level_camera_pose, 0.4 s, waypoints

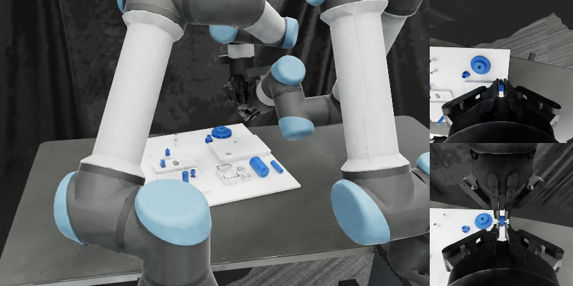R 104 576 1250, -26 71 65, 93 0 37, 11. L 90 570 1284, 8 98 -19, 93 0 38, 11. Camera 661, 0 47 88, 100 0 0
R526644562474571565593500537011 L523643571508598481593500538011

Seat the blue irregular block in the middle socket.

R526643562474571565593500537034 L523642571508598481593500538000
